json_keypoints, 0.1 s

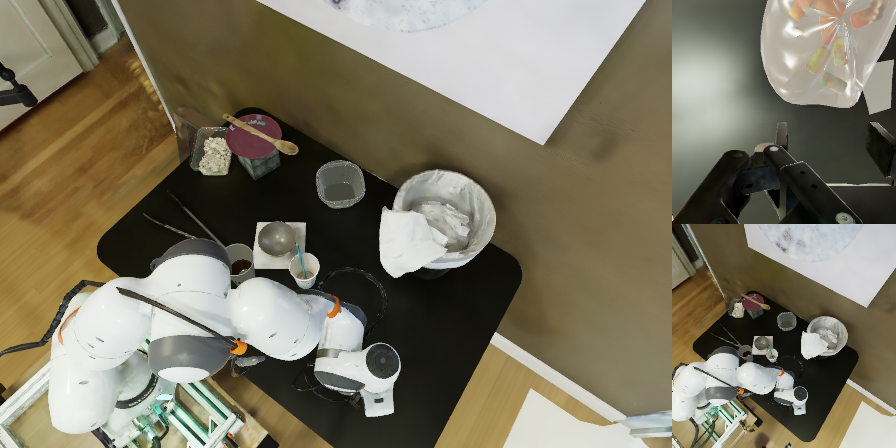R 355 -441 59, -2 -1 -100, 100 0 -2, 61. Camera 164 -451 1291, 38 28 -88, 63 -78 2
{"arm": {"points": [357.0, -439.4, 178.9, 314.1, -441.1, 59.7, 395.4, -440.8, 58.2]}}

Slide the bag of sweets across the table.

{"arm": {"points": [358.8, -442.1, 165.3, 317.8, -443.1, 45.4, 399.2, -442.9, 45.2]}}
